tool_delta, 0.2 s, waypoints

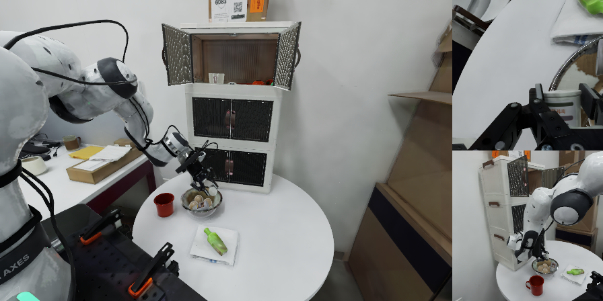R -51 508 707, 66 55 -51, -73 63 -26, 44. Camera 625, 1 39 92, 100 -2 0

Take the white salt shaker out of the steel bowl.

R528454517462467482460
